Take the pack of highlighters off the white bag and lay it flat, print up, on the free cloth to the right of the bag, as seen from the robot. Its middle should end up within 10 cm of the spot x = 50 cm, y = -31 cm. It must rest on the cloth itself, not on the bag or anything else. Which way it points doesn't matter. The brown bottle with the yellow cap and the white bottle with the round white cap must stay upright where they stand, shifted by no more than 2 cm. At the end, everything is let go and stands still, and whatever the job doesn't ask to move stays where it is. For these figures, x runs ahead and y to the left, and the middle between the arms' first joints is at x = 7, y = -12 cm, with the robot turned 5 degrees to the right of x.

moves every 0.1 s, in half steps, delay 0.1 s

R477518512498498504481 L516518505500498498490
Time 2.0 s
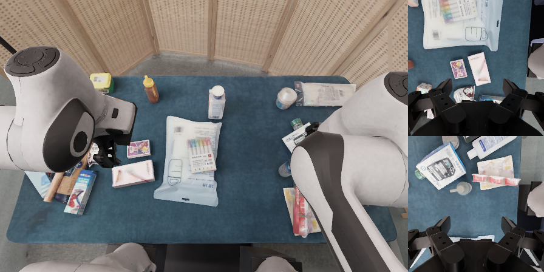C569 R571643285502600500494500400085e561558168 L446644296502600497493497400085e436557180

R456534522499496508481 L535536509502494498490
R444544529497494510485 L545546510502492496494
R433558534497492512470 L557560511500490496489
R427566536495492512476 L563568511500490494489
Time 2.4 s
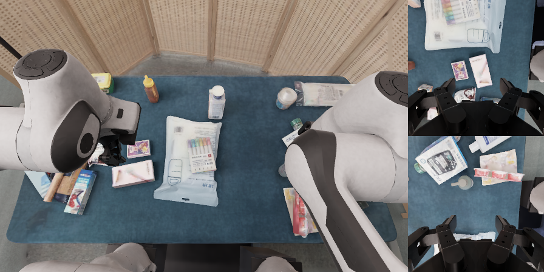C569 R565646288498600500496500400062e562556172 L450647297503600498495498400075e436556182

R423570538495492514480 L565572513500490494489
R440556529495494510489 L553558510500492496500
R440556529495494512475 L551560508500490496488
R438556533497492512476 L553562510502490494488
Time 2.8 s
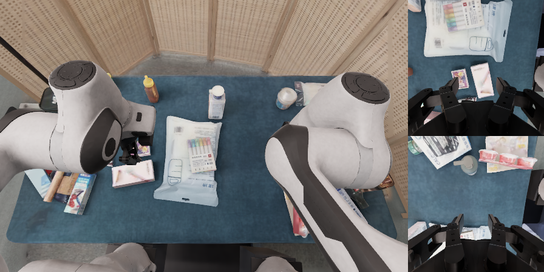C569 R556654292492600497499497400038e564553181 L457655299504600498498498400060e437554187

R429560538497490514480 L557568511502488494492
R442550533497492512489 L547558506500490494500
R440556533497492512481 L547562506500490496493
R441560535497492512482 L549566508500490494493
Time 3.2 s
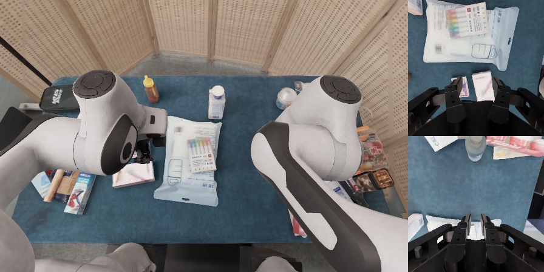C569 R547662296486599496503497400014e564551190 L463662300506600499502499400051e438552193

R435568539495490514486 L553574510502488494493
R446558532495492510495 L545564504500490496500
R447564534495492510500 L543568505500490496500
R445568535497492512500 L543570505500490496500
